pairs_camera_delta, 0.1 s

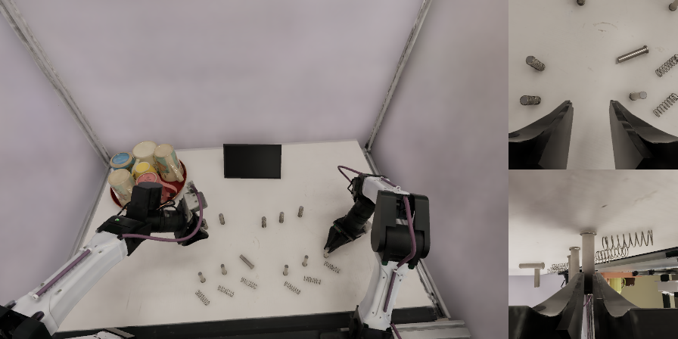R 242 248 852, -38 81 44, 57 58 -58, 10. L -147 172 777, 78 11 61, 40 66 -63, 36. Camera 859, -3 -66 -75

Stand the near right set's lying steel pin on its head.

R: position x=-7 y=-10 z=-12 rotation rx=-1.1 ry=-2.0 rz=+3.7 grip=-10 | L: grip=+1
